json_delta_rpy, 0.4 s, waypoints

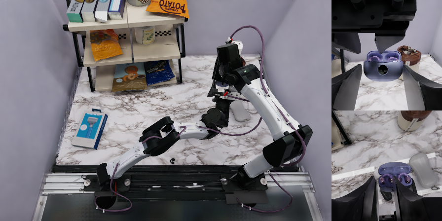R 397 -196 279, 79 -13 -60, -18 -98 -2, 30. L 375 -210 240, 93 -14 35, -14 -99 -3, 63. Camera -184 54 959, 50 -1 -86, -1 -100 1

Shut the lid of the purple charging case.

{"right": {"position": {"x": 5.5, "y": -8.8, "z": 24.2}, "rotation": {"roll": -0.7, "pitch": -0.1, "yaw": 8.1}, "grip": 0.23}, "left": {"position": {"x": 1.9, "y": 2.9, "z": -7.6}, "rotation": {"roll": 0.5, "pitch": 0.4, "yaw": -5.4}, "grip": 0.21}}
